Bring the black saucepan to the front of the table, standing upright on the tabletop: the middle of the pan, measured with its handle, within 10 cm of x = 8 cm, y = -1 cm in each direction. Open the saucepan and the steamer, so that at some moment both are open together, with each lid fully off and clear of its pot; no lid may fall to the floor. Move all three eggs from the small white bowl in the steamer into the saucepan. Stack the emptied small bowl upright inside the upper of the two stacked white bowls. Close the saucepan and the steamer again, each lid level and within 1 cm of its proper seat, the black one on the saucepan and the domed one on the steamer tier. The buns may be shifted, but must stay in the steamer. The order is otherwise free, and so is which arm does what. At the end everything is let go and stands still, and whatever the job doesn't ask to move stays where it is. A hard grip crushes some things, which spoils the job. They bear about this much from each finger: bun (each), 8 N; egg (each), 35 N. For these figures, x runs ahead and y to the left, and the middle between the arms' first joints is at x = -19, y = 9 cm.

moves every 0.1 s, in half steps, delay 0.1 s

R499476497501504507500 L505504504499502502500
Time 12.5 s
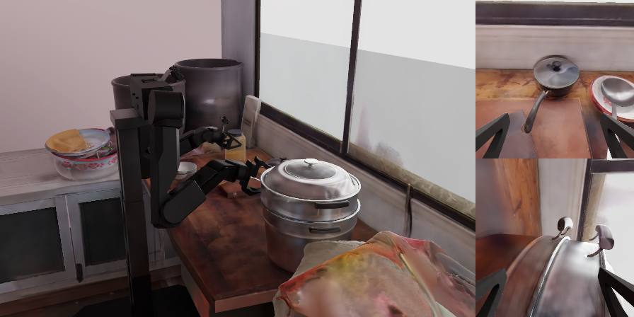C521 R532672655588535531532406514099e447669579 L501671773586535537539500408099e389683738

R497452497504506517500 L506518507498504506500
R504408500512508513500 L512520513499504508500
R506392500515510510500 L516522519499506508500
R505400498513512512500 L517522517497506507500
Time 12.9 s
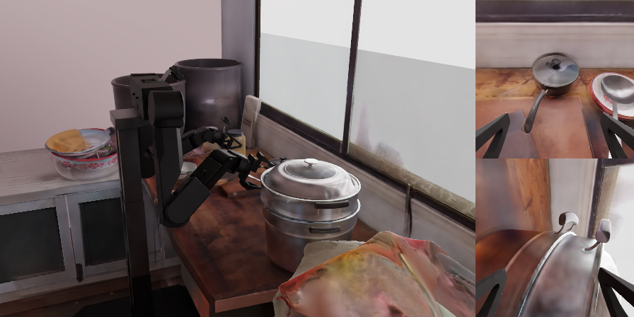C521 R531666653583549527547413513099e452671585 L502672773586537534537500407099e390683739

R506404496513514512500 L515526521498506510500
R512404496514514512500e603476517 L520528521497506512500
R517420494513514516500e645348325 L518528524497506512500
R512452464486506525500 L523530524497508512500
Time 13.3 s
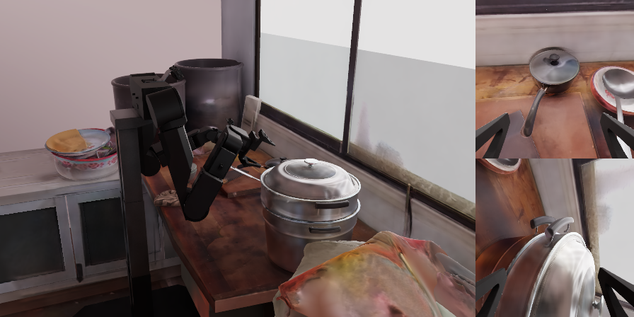C521 R530645655579553529557418495099e467671599 L506676776585543530533501405099e393682745

R510446459488510530500 L521534528497508514500
R509448471490506520500e599272382 L518528524498506510500
R523458459491510516500e543346440 L519530527497506512500
R517476474504508532500 L523538524496508516500
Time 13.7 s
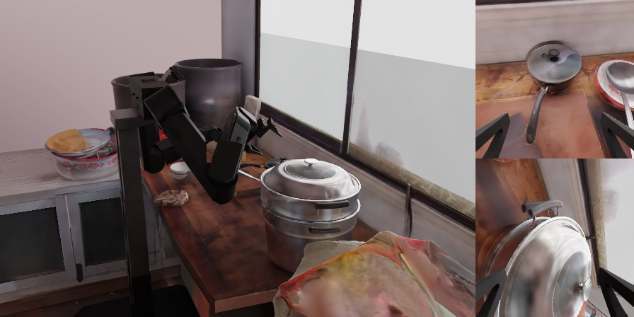C521 R533634648571567522570429494099e489628563 L510680780583549525527502404099e397680752

R543470451503516531500 L528538533498510516500
R567470430503524529500e493408463 L529538531496510516500
R545490451501516520500e492428471 L515530523497506512500
R546494445497516518500 L516530519496506511500
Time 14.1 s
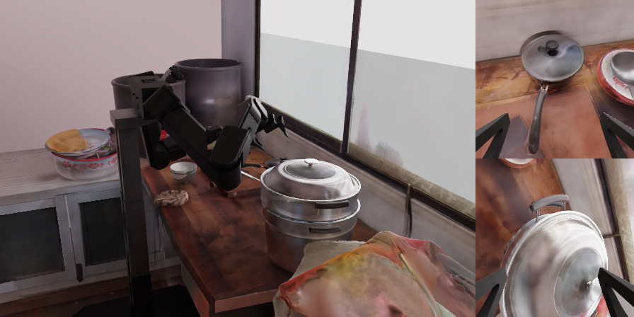C521 R538630642556580523583446486099e491615559 L515685784580557519521503402099e402678758

R543502451504512527500 L519534518495508513500
R542500454504514521500e493456486 L516528524497504512500
R550494445503518520500e494448487 L516526526497506512500
R546496439502516529500 L517536522497510514500
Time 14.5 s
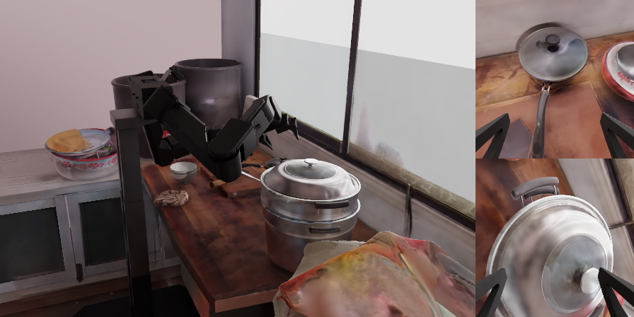C521 R545629635545587523589459480099e490607556 L518689787577562514516503401099e407675763

R545498451503516520500 L516530524498504510500
R546500449504518523500 L514528525496504511500
R541500452504514527500e511470504 L514532519495508513500
R545496458505514519500e511464504 L515526523498504510500
